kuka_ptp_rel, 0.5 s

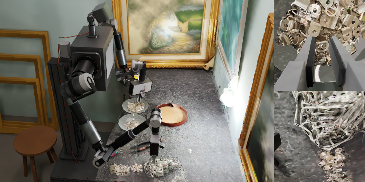R joints 119 -74 -85 -105 16 136 -1, 393 -415 84, 0 0 -100, 0 -100 0, 82. L joints -101 -97 158 -119 -20 131 -26, 252 106 57, -13 0 -99, -80 -59 11, 13. Camera 422 -1559 1287, -9 82 -56, 99 11 0

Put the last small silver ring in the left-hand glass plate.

L: PTP_REL {A1 3.18, A2 0.19, A3 -1.10, A4 1.25, A5 4.44, A6 -2.18, A7 3.85}
L: GRIP(8.7)
